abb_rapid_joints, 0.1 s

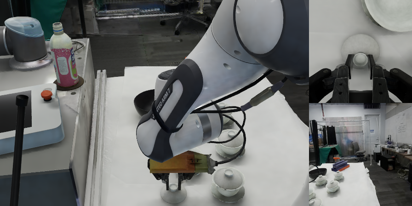R joints 13 5 14 -148 -5 154 30, 392 210 39, 0 0 -100, 4 -100 0, 25. Camera -253 203 732, 83 6 -55, 5 -100 -4
MoveAbsJ [12.7,5.1,14.4,-148.4,-5.5,153.7,29.8], vmax, fine, tool0;
g_MoveTo 25.0;

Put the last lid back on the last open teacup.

MoveAbsJ [12.5,-1.9,15.2,-147.5,-1.1,146.0,25.1], vmax, fine, tool0;
g_MoveTo 0.0;
